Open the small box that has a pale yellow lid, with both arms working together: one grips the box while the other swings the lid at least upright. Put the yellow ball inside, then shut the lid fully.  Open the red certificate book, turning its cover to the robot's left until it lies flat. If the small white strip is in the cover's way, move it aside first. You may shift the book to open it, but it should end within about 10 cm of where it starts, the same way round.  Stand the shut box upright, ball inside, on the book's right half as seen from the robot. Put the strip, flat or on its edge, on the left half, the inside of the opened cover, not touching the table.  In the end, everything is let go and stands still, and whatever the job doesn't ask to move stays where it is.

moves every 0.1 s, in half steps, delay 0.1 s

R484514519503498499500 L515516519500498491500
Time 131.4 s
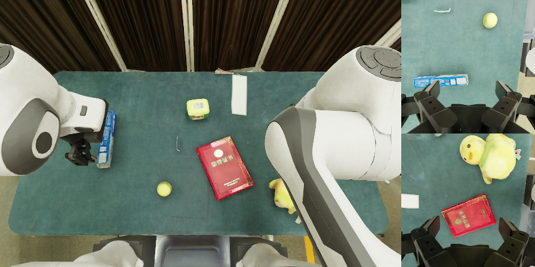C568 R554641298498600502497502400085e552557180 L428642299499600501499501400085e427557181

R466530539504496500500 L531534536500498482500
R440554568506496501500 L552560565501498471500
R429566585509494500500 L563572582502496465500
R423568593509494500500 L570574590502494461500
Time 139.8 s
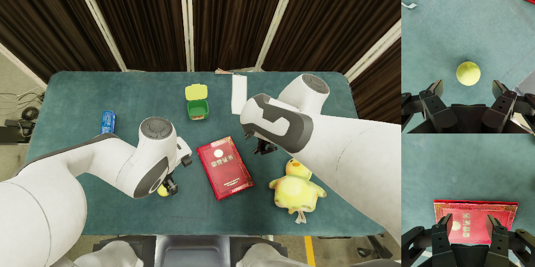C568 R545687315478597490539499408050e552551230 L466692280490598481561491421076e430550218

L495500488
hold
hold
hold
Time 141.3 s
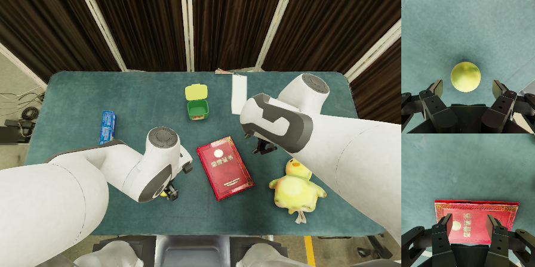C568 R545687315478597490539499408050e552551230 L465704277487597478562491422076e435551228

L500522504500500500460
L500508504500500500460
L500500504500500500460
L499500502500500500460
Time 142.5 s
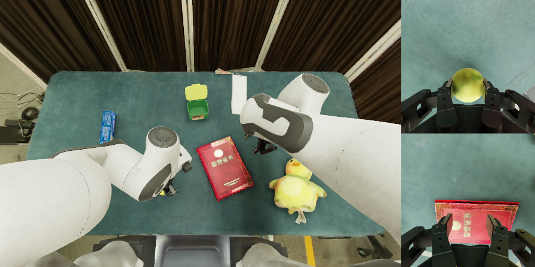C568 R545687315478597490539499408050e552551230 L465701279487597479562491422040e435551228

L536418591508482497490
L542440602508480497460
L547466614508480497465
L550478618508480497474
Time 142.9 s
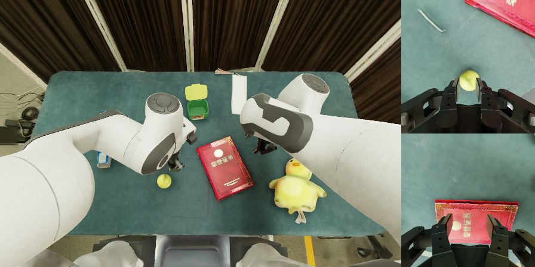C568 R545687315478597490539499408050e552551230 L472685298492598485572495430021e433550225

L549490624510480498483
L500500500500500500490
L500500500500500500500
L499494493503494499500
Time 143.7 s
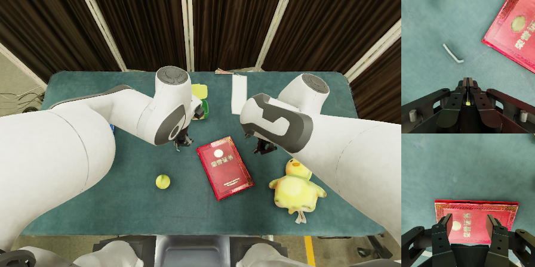C568 R545687315478597490539499408050e552551230 L478684314495599488578497438001e437552235

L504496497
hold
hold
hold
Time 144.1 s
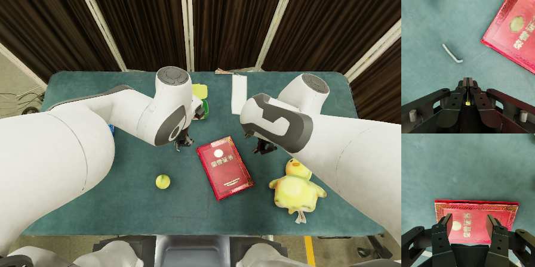C568 R545687315478597490539499408050e552551230 L479683313495599488578497438001e437552234

hold
L488506480498506499540
L476512459496510500540
L458522424494516499540
L451526407494522499540
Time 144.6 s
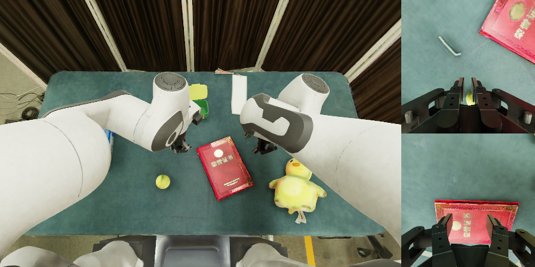C568 R545687315478597490539499408050e552551230 L474685305493599485573495432022e435551230

L449530402494522499540
L454526411494520499540
L469518437496514498537
L478512455496510498528
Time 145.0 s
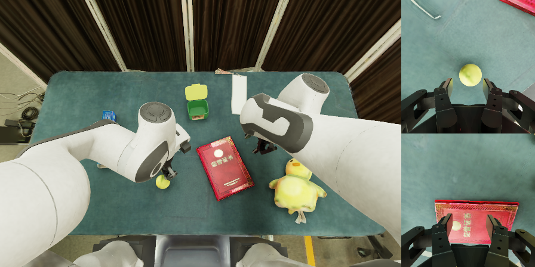C568 R545687315478597490539499408050e552551230 L464691287490598482563492423056e431550221

L491506482498504499519
L500502496498500499511
L504500505
hold
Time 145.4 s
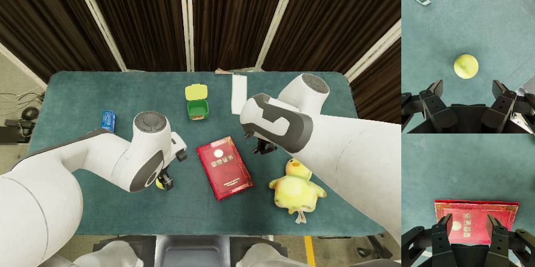C568 R545687315478597490539499408050e552551230 L463691285490598482562492422076e430550218

hold
hold
hold
hold
hold
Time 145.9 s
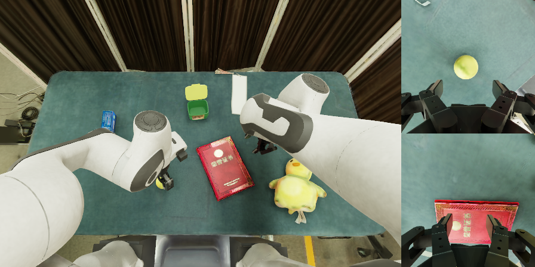C568 R545687315478597490539499408050e552551230 L463692285490598481562491422076e431550220

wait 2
L500520500
L501540498
L501564498
L500568500
L500556500
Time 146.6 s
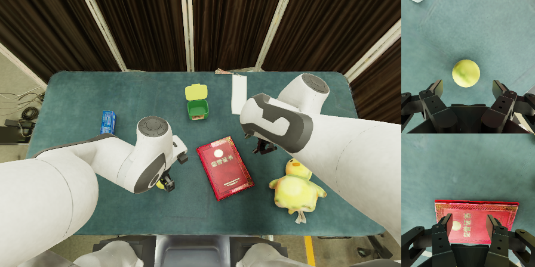C568 R545687315478597490539499408050e552551230 L463702284491598481562490422076e434551229

L499544502
L499520502502500501460
L499506502502500501460
L499498502502500501460
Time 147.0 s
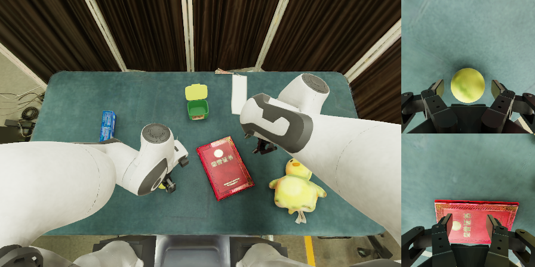C568 R545687315478597490539499408050e552551230 L463708284491598481562491422063e438553236

L498498499502500501460
L498498499500500500460
L498498499500500500460
L498498499500500500460
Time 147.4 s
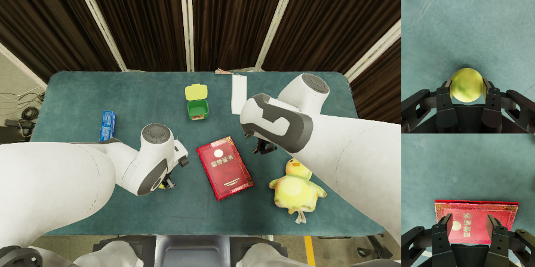C568 R545687315478597490539499408050e552551230 L463708285491598482562491422043e438553236

L500498500500502500460
L500500500500502500460
hold
hold
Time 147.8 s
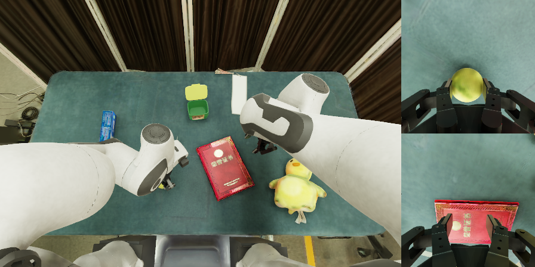C568 R545687315478597490539499408050e552551230 L463708284491598482561491421043e437552233

hold
L500474500
L500446500
L511412526503494499490
L523402548505488498490
L537420580505482498490
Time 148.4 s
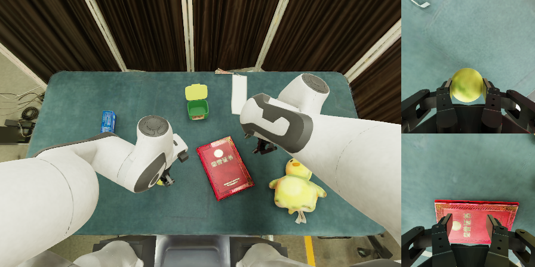C568 R545687315478597490539499408050e552551230 L464696288491598484563493423043e434550226

L545438595505480498490
L551464610506480496490
L552478612508480497490
L554492613507480499490
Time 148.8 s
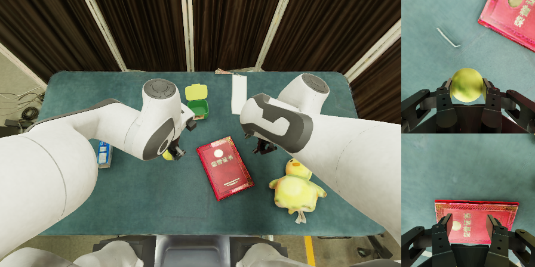C568 R545687315478597490539499408050e552551230 L473684308495599488574495433043e435551230

L553500615507480499490
L554504618507480499490
L551504619508480497490
L552508617508482497490
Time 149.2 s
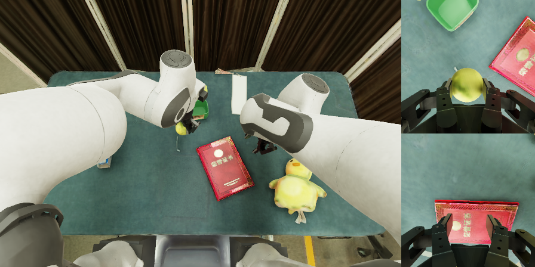C568 R545687315478597490539499408050e552551230 L485684335499600495584498446043e442558248

L552514617507484499490
L549530611506484501490
L549540606504486500490
L529558562503492499490
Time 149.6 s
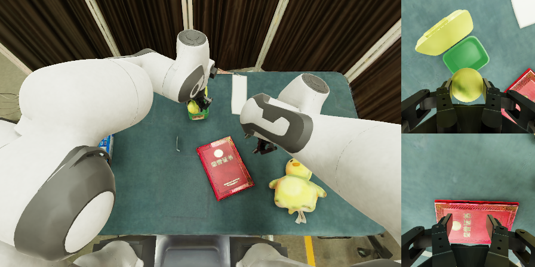C568 R545687315478597490539499408050e552551230 L494688355500600499589500455043e447566262

L510570523
L499564497
L502550501
L503522504502500501514
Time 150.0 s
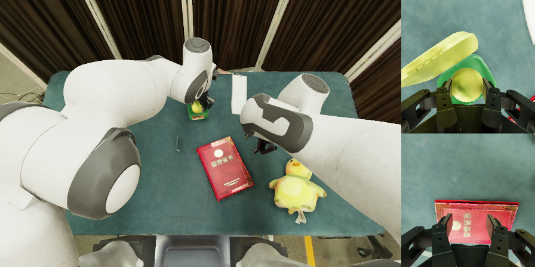C568 R545687315478597490539499408050e552551230 L496700360501600499590499457043e451575270

L503506504502500501511
L502496501502500501511
L500498500500500500506
hold
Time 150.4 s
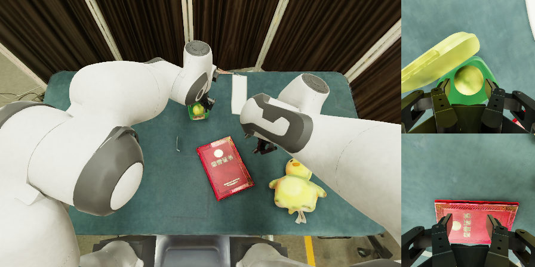C568 R545687315478597490539499408050e552551230 L496702360501600500590499457054e451576271

hold
hold
hold
hold
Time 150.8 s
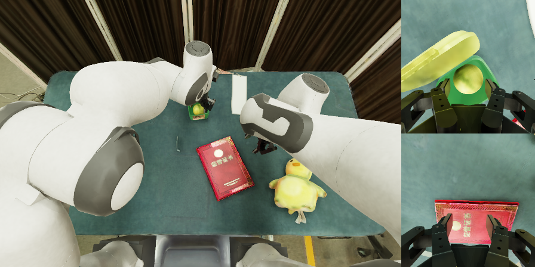C568 R545687315478597490539499408050e552551230 L496702360500600500590500457054e451575271

L500468500
L500436500
L499400502499508502460
L497390505499516502460
L493400548499526502460
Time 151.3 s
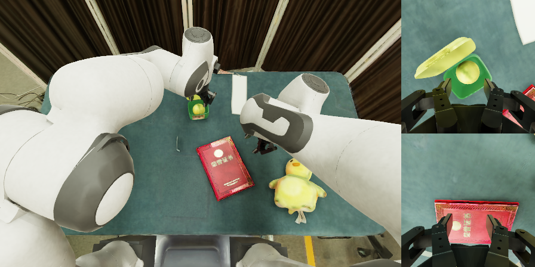C568 R545687315478597490539499408050e552551230 L497685361500600500588500452042e449572268

L486408587500534500460
L485468625497534501468
L492526633497534501477
L506580571497530501486
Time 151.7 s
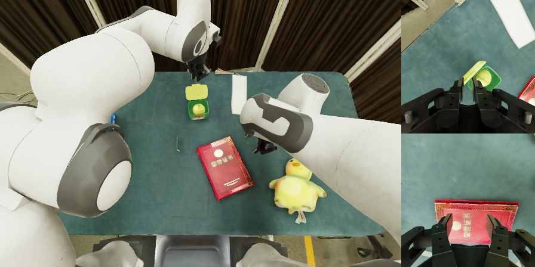C568 R545687315478597490539499408050e552551230 L494674379500600500575500434009e448575271

L510584507500526500500
L507520447500524500500
L507470438503522499500
L505464424500520500500
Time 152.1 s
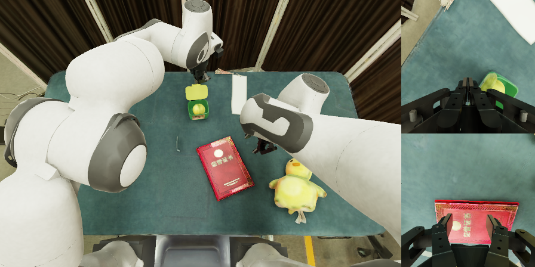C568 R545687315478597490539499408050e552551230 L496684378500600500559499419001e449581276

L509494412500520500499
L507538416500520500499
L504552428502520501499
L497552449502516501499
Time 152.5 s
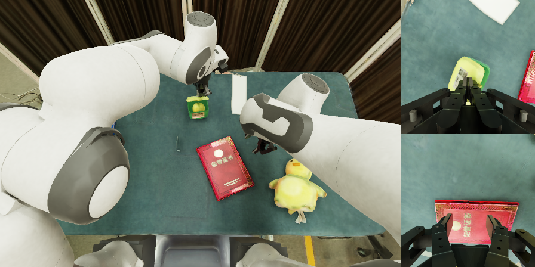C568 R545687315478597490539499408050e552551230 L498687362500600499546499411001e448572268

L495544461502514501499
L493532474500512500499
L495524479500508500499
L498514490
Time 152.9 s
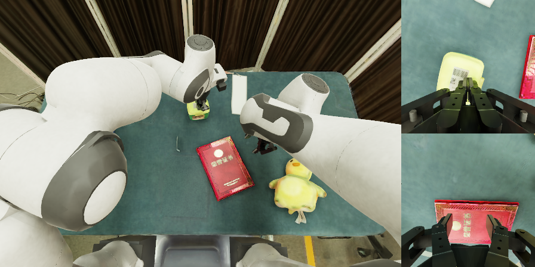C568 R545687315478597490539499408050e552551230 L497695355500600499539499408001e448571267

L499510497
L500508500
L500508500
L498488499
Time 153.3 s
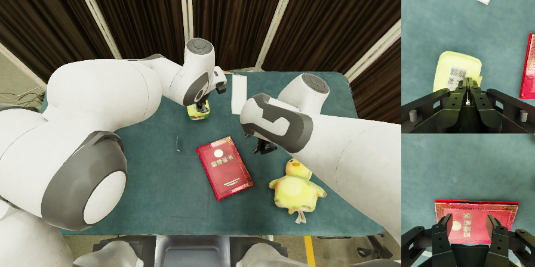C568 R545687315478597490539499408050e552551230 L497695355500600499539499408001e448570267

L498470499
L498472499
L499486497
L501506498
L502508501
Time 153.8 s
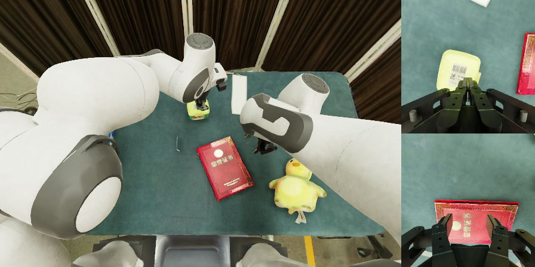C568 R545687315478597490539499408050e552551230 L497691355499600500539500408001e447569265

L502500501
hold
hold
hold
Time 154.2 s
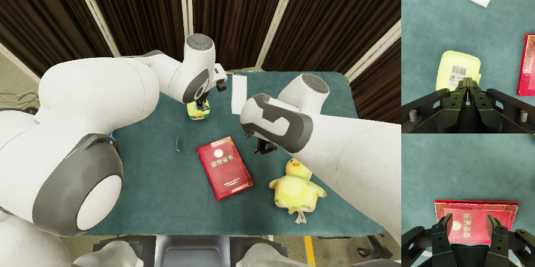C568 R545687315478597490539499408050e552551230 L497692355500600500539500408001e447569266

R500522500 L499494479503500495540
R501544503 L500488460505500491540
R501574503 L498498411506500488540
R499584502502502501500 L497512379504500488537
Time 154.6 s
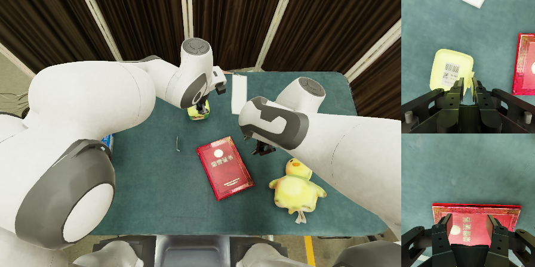C568 R545693315478597490539499408050e553552235 L497691350504600501539500408017e445566262

R499568502 L498524360504500488528
R499548502 L498522364505500489520
R498518504 L497518370505500489511
R496504503 L499520367505500489500
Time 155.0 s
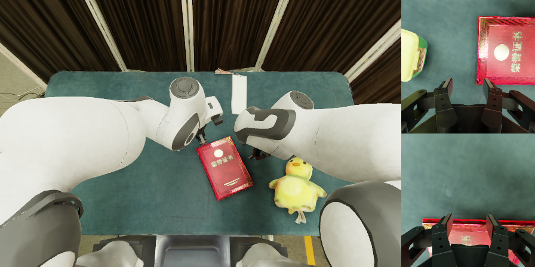C568 R546706315478597490538499408050e555556246 L497695319512599504538499408050e443557246

R497496501 L499524376505500489500
R498496499 L500528383505500489500
L500538426505500491500
L500544464503500495500
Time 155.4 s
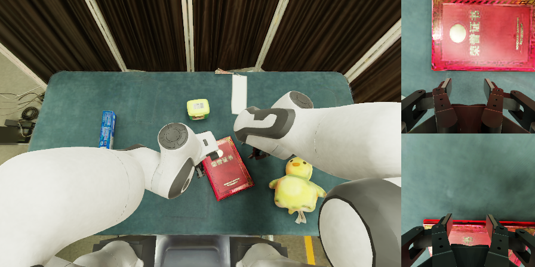C568 R545706315478597491538500408050e555556247 L497701296518598507538500407050e443554238

L504528497
L503510504
L503494504
hold
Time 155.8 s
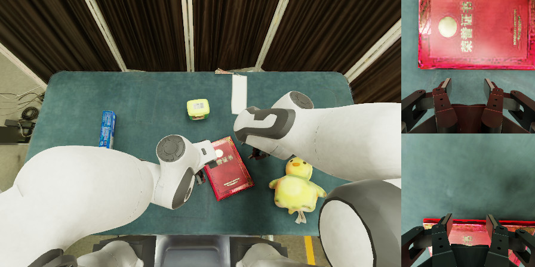C568 R545706315478597491538500408050e555556247 L497705296519598507538500407050e445555241

hold
hold
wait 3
R492518498 L504518502
R485534494 L507536504
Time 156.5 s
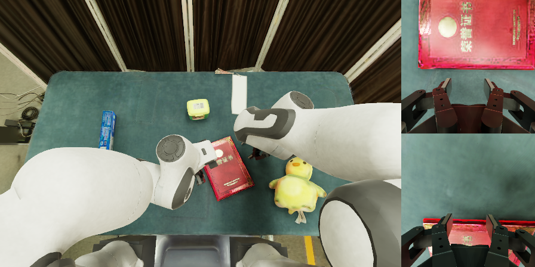C568 R545706315477597490538500408050e555556247 L497705295519598507538499408050e445556241

R484540496 L509540505
R489530499 L510528507
R493510501 L510506507
R489504499 L511502505
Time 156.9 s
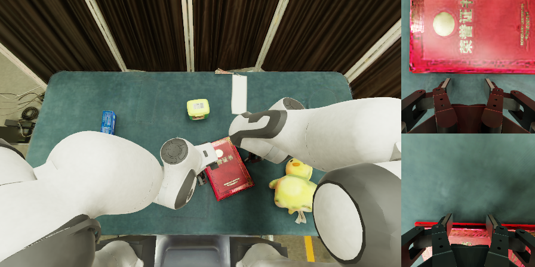C568 R543712314477597490538500408050e555558252 L499711296519598507538499408050e448559248

R488506498 L511502505
R488508496 L511504505
R494504499 L508502506
R494502499 L506500505
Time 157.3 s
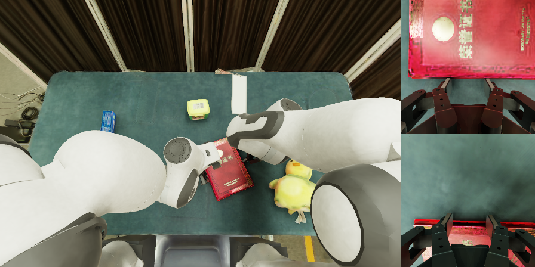C568 R541712313477597491538500408050e554558251 L500712297519598507538500408050e449560249

R494482499 L506498505
R492464498 L504498505
R491450495 L505498503
R488454492 L505498503
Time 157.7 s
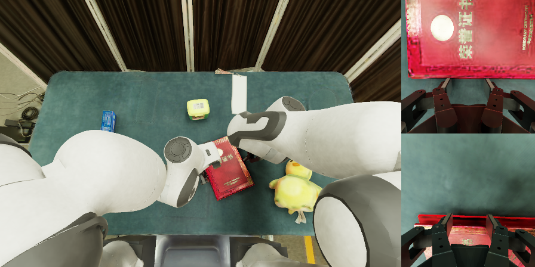C568 R541707314477597491538501408050e554557248 L500712297519598507538500408050e449560249

R503476499 L498498499
R516490504 L493498496
R517500506 L493500496
R509500505 L490500497
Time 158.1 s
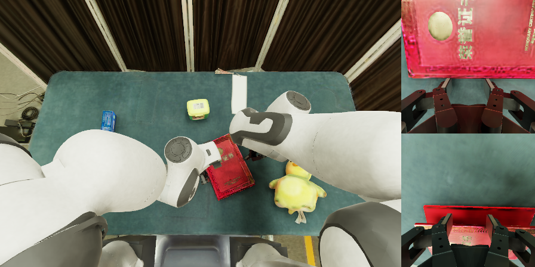C568 R542702314477597491538500407050e553554242 L501712297519598507538499408050e449560249

L493500496
L493500496
L493500496
L492500498
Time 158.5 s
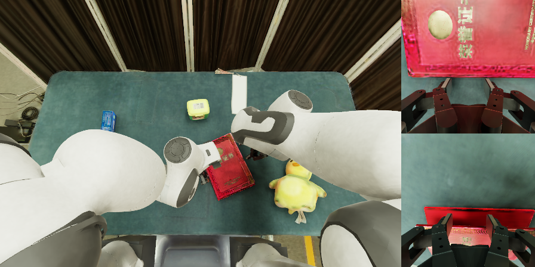C568 R542702314477597491538500408050e553554242 L501712297519598507538499408050e449560249

L495500497
L498498499
hold
hold
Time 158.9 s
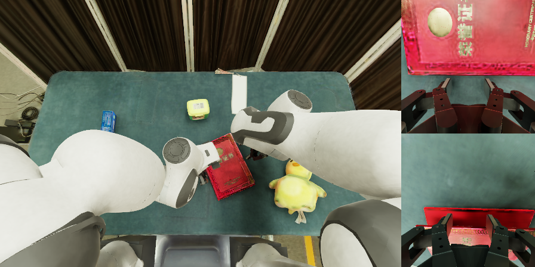C568 R542702314477597491538500408050e553555244 L500712297519598508538500408050e449559249

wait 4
R497524501498500508500 L498500499
R494548499494500515500 L496500498
R485540494496500512500 L496500498
R476510494
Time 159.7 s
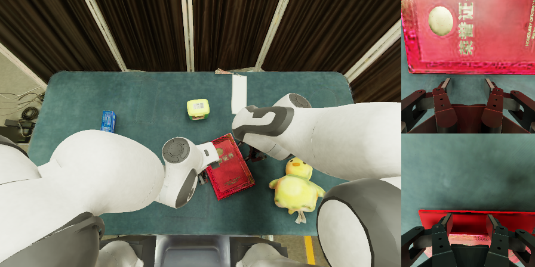C568 R541708313472595488538499408050e554556247 L499712296519598507538499408050e448559249

R463460490
R467440485
R469426482
R458420476
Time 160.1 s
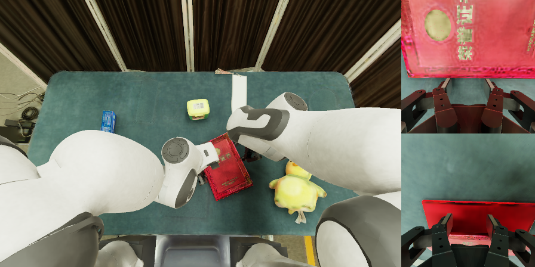C568 R536702312472595489538500408050e552554242 L499712296519598507538499408050e448559249

R447430473
R445442472
R445458472 L490492502496502494462
R442462472 L479486502490504488462
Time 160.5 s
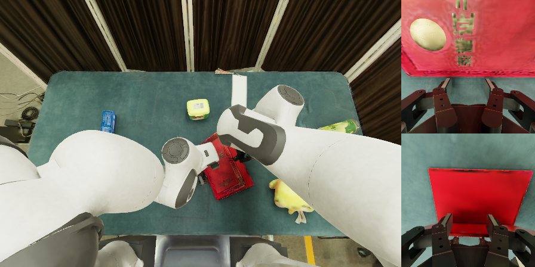C568 R525688308472595489538500408050e548551226 L499712296520598507538499407049e447559249

R437468470 L461478507484506483465
R437472470 L457474505482508482475
R435482469 L453458505478510473484
R433490468 L440444507475512465493
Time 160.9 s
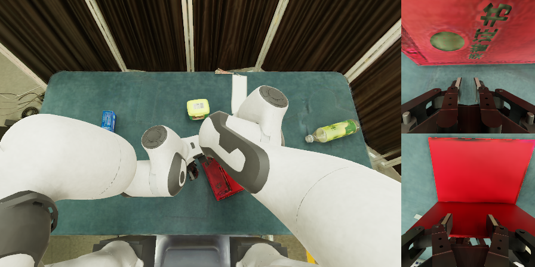C568 R511682301472595488538500408050e545550217 L491707297532595495533484407012e435556248

R432502467 L431420516484512456500e507464400
R432508470 L433400522495510448500e564468376
R445512476 L455404517506506454500e585478388
R454514481 L469424513509502464500e562494428
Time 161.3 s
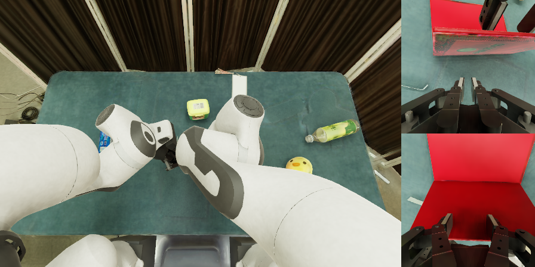C568 R497682295472595488538500408050e544550215 L479690301557581487520471406012e435552235

R504510502 L466486496504500484500
R544504518 L459530483
R572504562498504508535 L458554476
R570510588494506515535 L457556482
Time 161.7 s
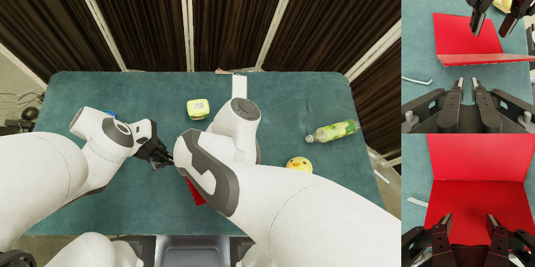C568 R503684299471595489537501407053e545551222 L472692299563577489518472406012e436552233

R542520619493508523532 L459558479
R525524626493510528523 L464562475
R509518626494512529513 L473558482
R511516623493512528500 L480554490
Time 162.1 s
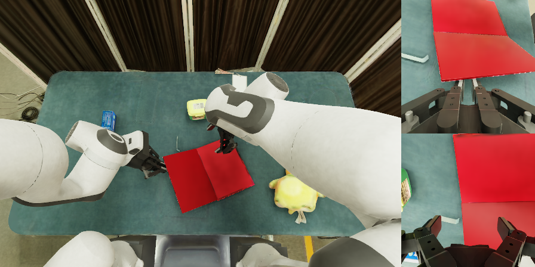C568 R510688321456589488530502405083e549554241 L465703295563577489518472406012e423554242

R517516624493512528500 L471530492
R517518628492512529500 L456510484
R514516622494510529500 L454472490
R512512616495510527500 L466448496
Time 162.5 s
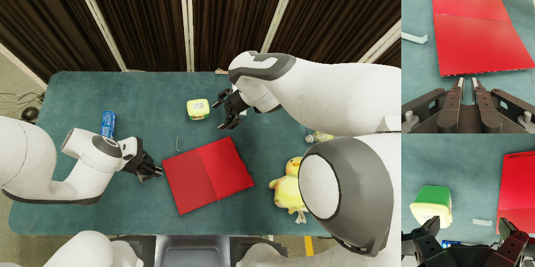C568 R515693350437577488519501402085e556567265 L457707293563577489518472406012e418556244

R507508587496508521500 L481440506
R506504562497506514500 L490446506
R500498527499502506500 L496474503
R495492509 L497492501
